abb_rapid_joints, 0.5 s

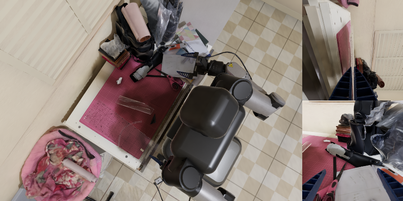R joints 58 -18 -24 -135 61 -36 2, 244 -313 125, 93 27 -26, 28 -96 1, 102. L joints 65 15 -11 -100 -4 -61 -6, 111 246 32, 100 -6 -3, 3 0 100, 3. Camera 182 133 1205, 9 -15 -99, -85 -52 0
T_ROB_R: MoveAbsJ [57.6,-18.2,-23.8,-135.5,61.1,-35.9,2.1], vmax, fine, tool0;
T_ROB_R: g_MoveTo 102.2;
T_ROB_L: MoveAbsJ [65.4,14.9,-11.4,-100.3,-3.5,-60.7,-6.1], vmax, fine, tool0;
T_ROB_L: g_MoveTo 3.0;

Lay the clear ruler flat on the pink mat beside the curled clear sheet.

T_ROB_L: MoveAbsJ [63.9,15.1,-17.5,-99.8,2.5,-60.8,2.1], vmax, fine, tool0;
T_ROB_L: g_MoveTo 0.0;
